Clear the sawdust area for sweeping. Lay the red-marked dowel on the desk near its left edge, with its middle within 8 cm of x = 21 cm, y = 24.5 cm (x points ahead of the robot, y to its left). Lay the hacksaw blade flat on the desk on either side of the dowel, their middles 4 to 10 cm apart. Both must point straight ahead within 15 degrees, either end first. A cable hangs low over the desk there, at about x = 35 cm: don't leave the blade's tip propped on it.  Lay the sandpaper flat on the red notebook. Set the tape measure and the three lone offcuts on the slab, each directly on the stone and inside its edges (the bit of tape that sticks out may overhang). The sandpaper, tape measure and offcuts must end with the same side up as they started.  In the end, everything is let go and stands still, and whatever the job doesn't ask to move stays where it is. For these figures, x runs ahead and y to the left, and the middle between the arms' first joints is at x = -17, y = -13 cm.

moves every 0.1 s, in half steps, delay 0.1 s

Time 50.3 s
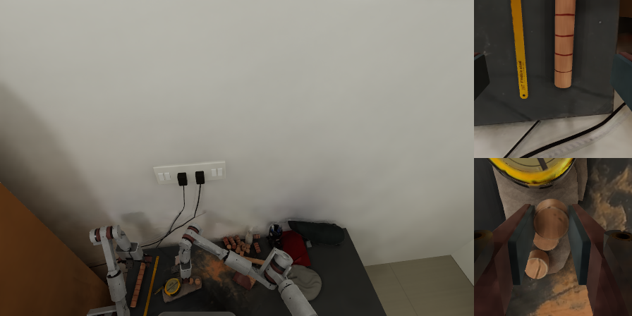C546 R443804350488599497473500596023e535749334 L393794358500600500400500499078e392781304

hold
hold
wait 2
R500512500
R500524500
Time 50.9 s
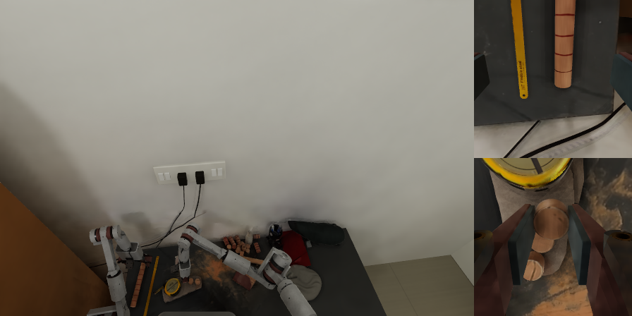C546 R443804350488599497472500596023e534749333 L393794358500600500400500499078e392781304

R499528499501500499490e491530472
R499530499e486532465
R495528490
R500518497
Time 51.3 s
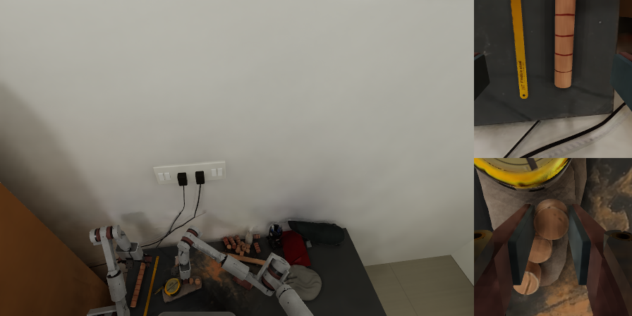C546 R443810350489599498472499596023e533753329 L393794358500600500400500499078e392781304

R500512500
R501508501e492514482
R500504500501500499514e492514482
R498502496500500500510
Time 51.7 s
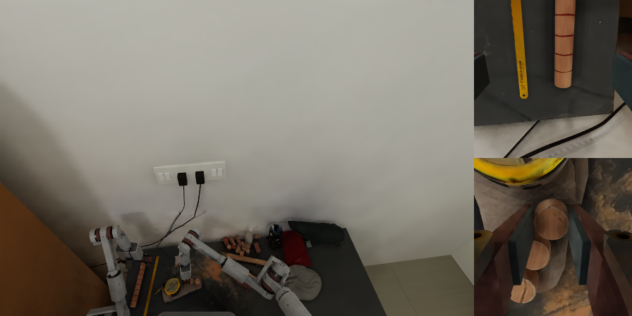C546 R443812350489599498472499596024e532755327 L393794358500600500400500499078e392781304

R499500499500500500507
hold
hold
hold
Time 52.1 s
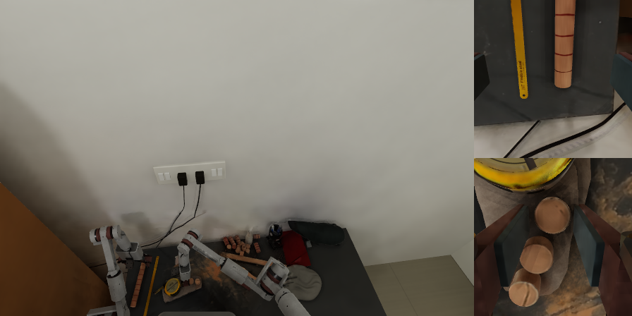C546 R443812350489599498472499596032e532755327 L393794358500600500400500499078e392781304

R500476500
R500452500
R527442503500516500540
R554442504500534497540
R537468504500522497536
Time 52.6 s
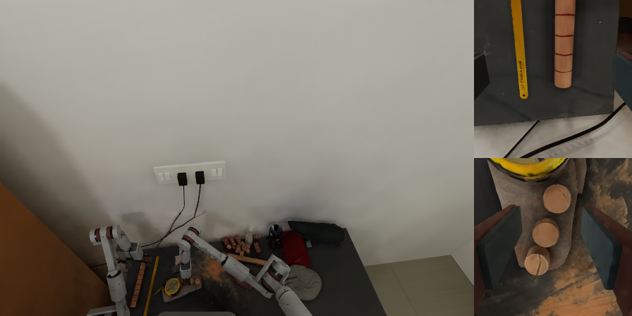C546 R449801350491600499485500599062e533754329 L393794358500600500400500499078e392781304

R509492503500504500517
R500500500500500500506
hold
hold
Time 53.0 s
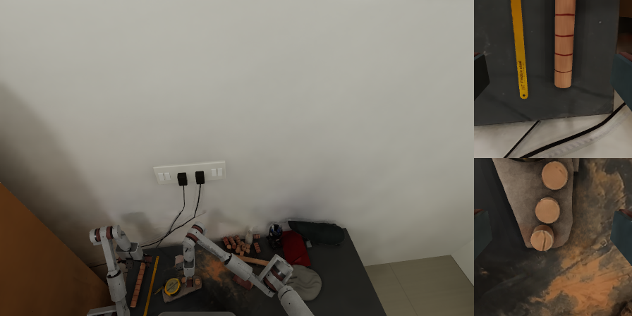C546 R450800350490600499487500599078e536756328 L393794358500600500400500499078e392781304

hold
R513504504499504501500e510512495
R547516511497518503500e535538483
R597534519496536502500e565570465
R645550523494550500500e590592442
R686564518494560497500e606602421
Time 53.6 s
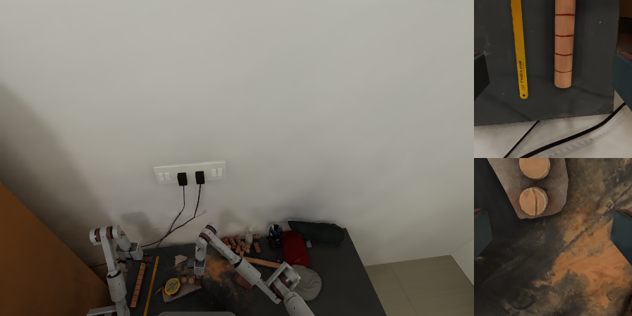C546 R469806355490599499511502599078e547767321 L393794358500600500400500499078e392781304

R712570507497566492500e613596405
R713564491498564487500e604578403
R683550479498554487500e585556415
R618532482498534490500e553532446
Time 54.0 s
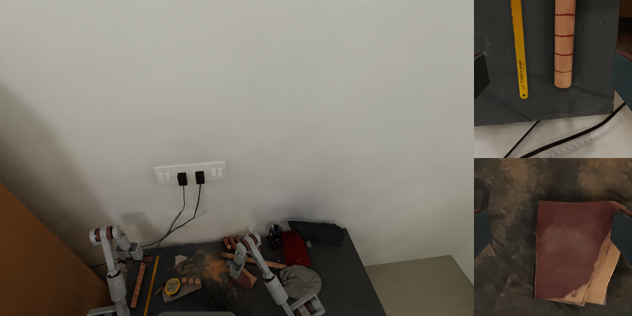C546 R511818355498600501554500584078e565782306 L393794358500600500400500499078e392781304

R545514490498512496500e520512478
R508502497
hold
hold
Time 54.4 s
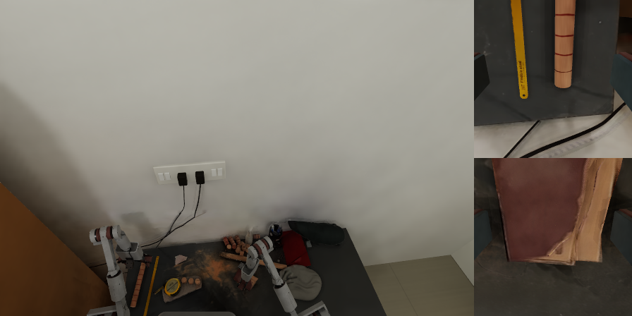C546 R517820353499600501558500581078e570785301 L393794358500600500400500499078e392781304

hold
R500502500
R503502500
R504502498
R503504500
R504504501
R506504500
R504504498
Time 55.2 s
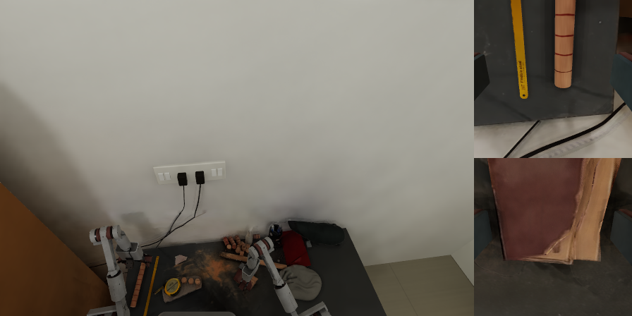C546 R518821353500600501558499581078e571785300 L393794358500600500400500499078e392781304

R503502500
R503502500
R503504500
R500504500
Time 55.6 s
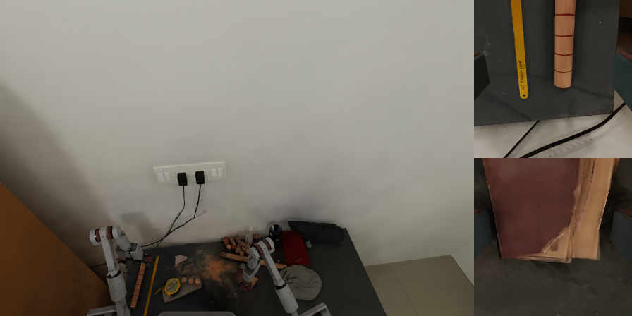C546 R519822353500600501558499581078e571786300 L393794358500600500400500499078e392781304

R500504500
R500506500
R500506500
hold
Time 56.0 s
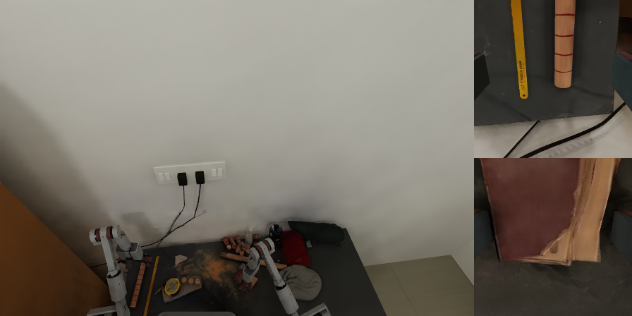C546 R519822353499600501558499581078e571786299 L393794358500600500400500499078e392781304

R500502500
R500504500
R500504500
R500506500
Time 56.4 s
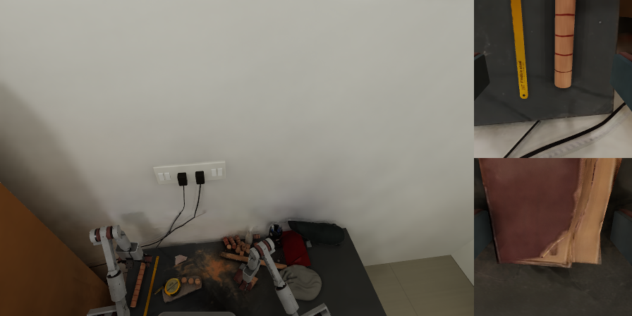C546 R519823354499600501558499581078e572786299 L393794358500600500400500499078e392781304

R500506500
R500500500
R500500500
hold
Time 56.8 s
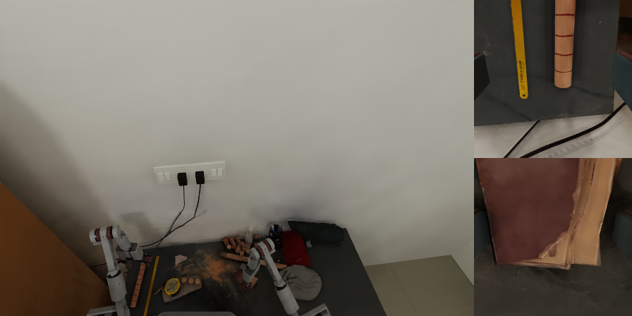C546 R519823354499600501558499582079e572786299 L393794358500600500400500499078e392781304

hold
R500500500500500500489
R500498500500500500489
R500498500500500500491
R501500499500500500494
R500476500500500500495
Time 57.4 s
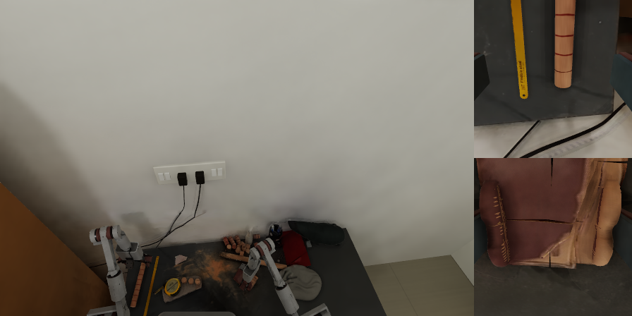C546 R518822354498600501558500582074e572786300 L393794358500600500400500499078e392781304

R500456500500500500495
R533440503504510504495
R568432503509522508505
R584430504512526511500
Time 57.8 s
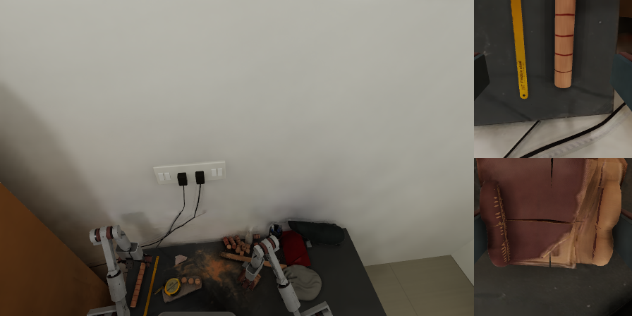C546 R526811353497600504564499577074e574785301 L393794358500600500400500499078e392781304

R584430501510526510500
R584430501510526510500
R582430503512524511500
R550462503506514505500
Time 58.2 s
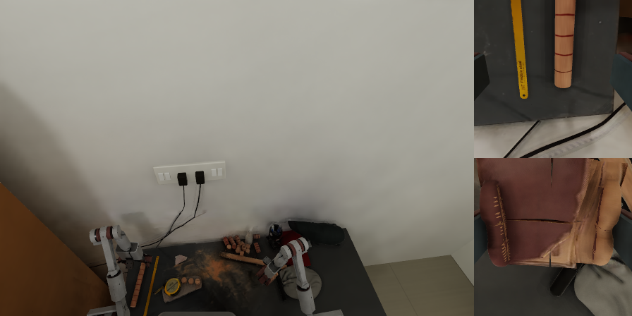C546 R543796353490599512577499564074e581785301 L393794358500600500400500499078e392781304

R514490502
hold
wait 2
R505504513501506501500e506500497
R521516545506518503500e517500497
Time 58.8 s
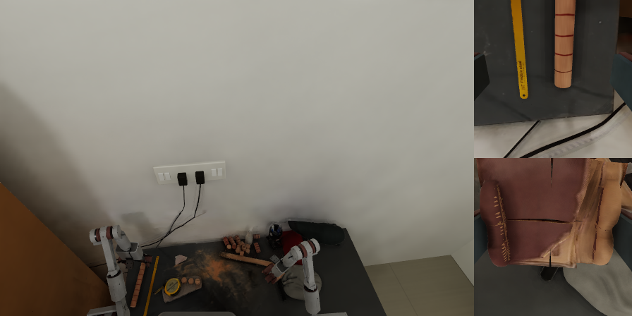C546 R545795354490598514579499561074e585784301 L393794358500600500400500499078e392781304

R545530583510530501500e531500493
R572540611513540501500e542498493
R595546621514546500500e549496491
R612548618515548498500e552494488
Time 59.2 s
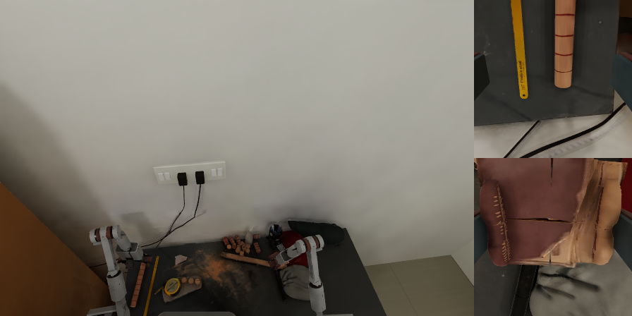C546 R558802377494596526593496537074e591784299 L393794358500600500400500499078e392781304

R614542604517542497500e548494487
R600534577514532497500e538496489
R565520544508520497500e524496492
R527508515501508499500e510498498
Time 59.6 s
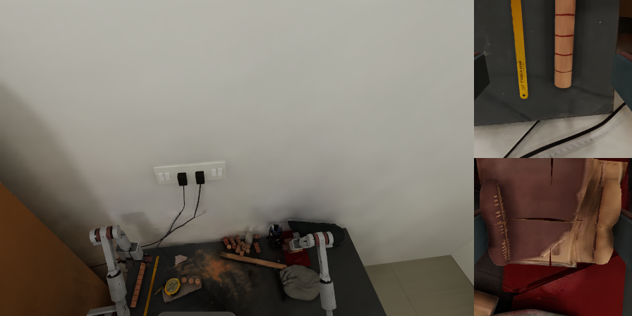C546 R578809394504593536599492512074e599783297 L393794358500600500400500499078e392781304

R506502503
hold
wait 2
R501510493496500499500
R502520486493500499500
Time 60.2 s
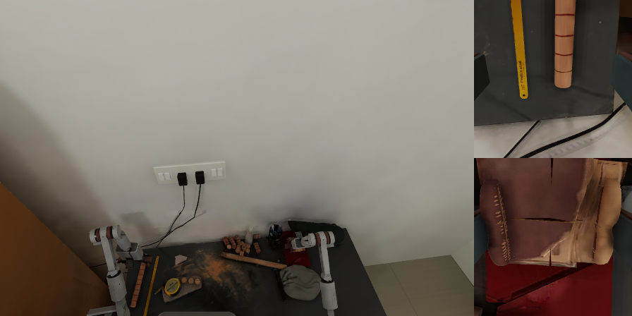C546 R579810394504594535599491511074e600783297 L393794358500600500400500499078e392781304

R504524484490500499500
R502520489490500499500
R502514483489500498500
R502508474486500498500
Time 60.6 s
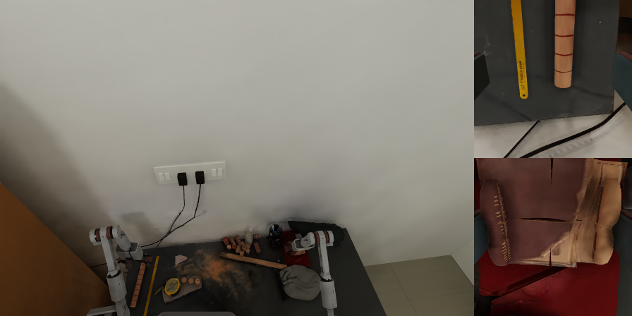C546 R580814390505596528599491512074e599782298 L393794358500600500400500499078e392781304

R502508474483500498500
R502508474483500498500
R501506484490500499500
R502508486487500499500
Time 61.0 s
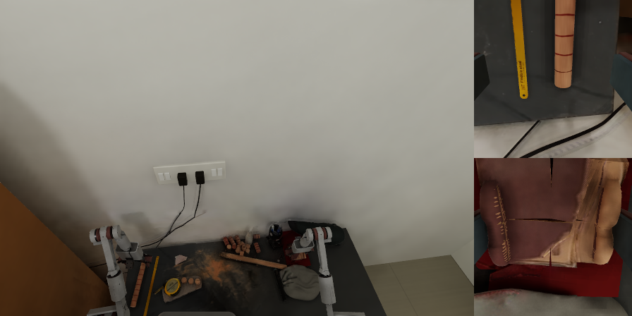C546 R580816385506598517599491513074e599781302 L393794358500600500400500499078e392781304

R502512480479502497500
R501508487486502498500
R500504497494500500500
R500504500497500500514
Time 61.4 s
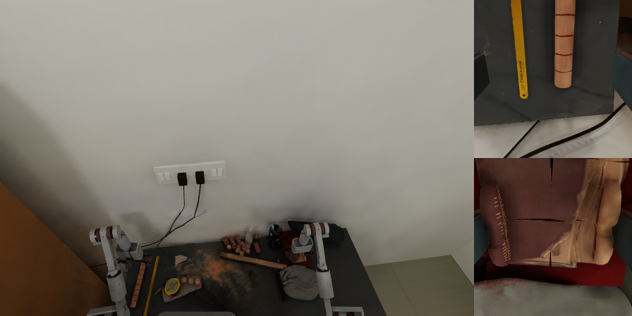C546 R581818382508599507599491513074e598780305 L393794358500600500400500499078e392781304

R500502500497500500506
hold
hold
hold
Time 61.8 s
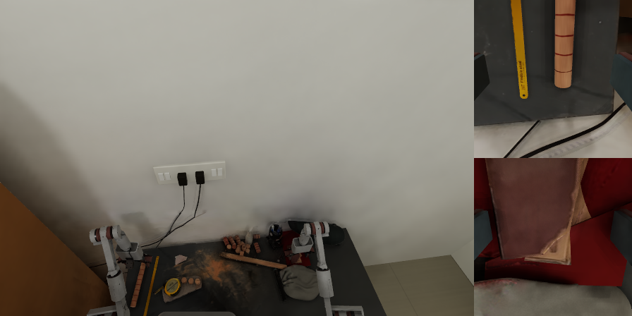C546 R581818383508600506599492513077e598780306 L393794358500600500400500499078e392781304

hold
R500482500
R499464499
R499436504517500505500
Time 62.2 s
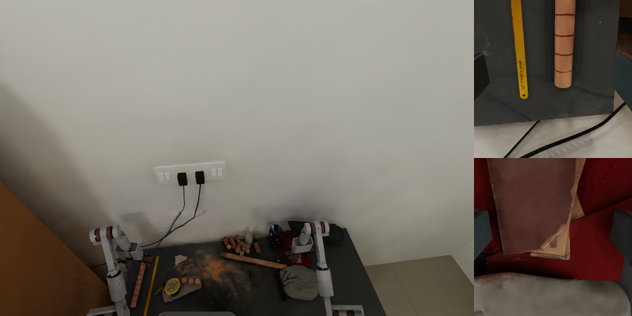C546 R581815382508600505599491513077e598779305 L393794358500600500400500499078e392781304

R500414508533498509500
R504410504536498509500
R502410504536500509500
R502408504536500509500
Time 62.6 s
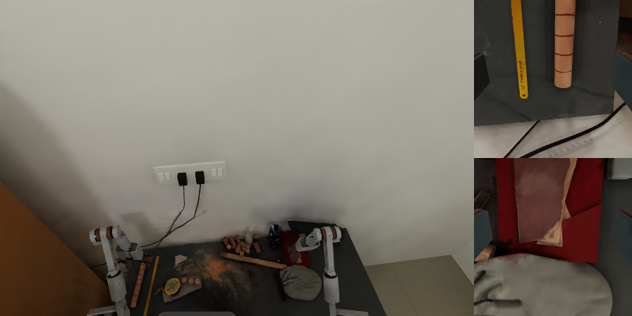C546 R580796384501595530599495513077e601780303 L393794358500600500400500499078e392781304

R502408504536498509500
R503448503520500505500
R503488500
hold
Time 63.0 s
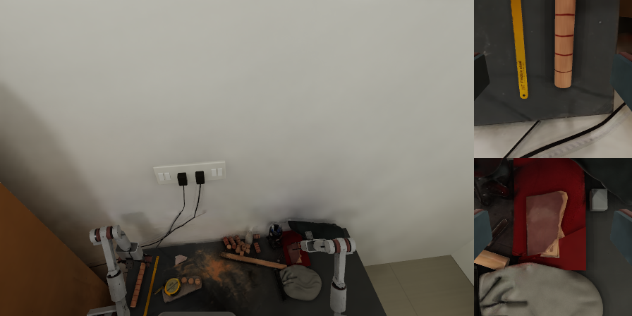C546 R580783384497589545599497513077e603781300 L393794358500600500400500499078e392781304

hold
hold
hold
hold
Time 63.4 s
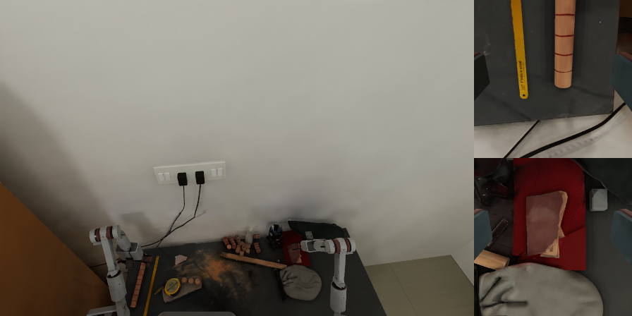C546 R580783384497589545599497513077e603781300 L393794358500600500400500499078e392781304

hold
hold
hold
hold
